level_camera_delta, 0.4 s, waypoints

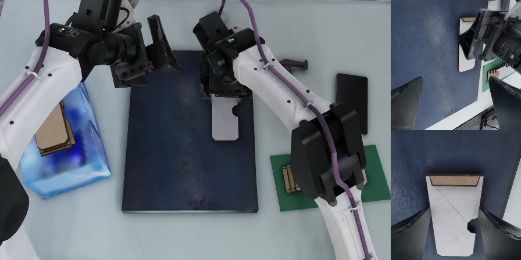R 69 838 440, 3 95 31, 100 -3 -1, 62. L -73 703 426, 52 75 41, 82 -57 1, 84. Camera 880, 0 92 39, 100 0 0

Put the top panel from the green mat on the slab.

R500498501500500501488 L500500500500500500500
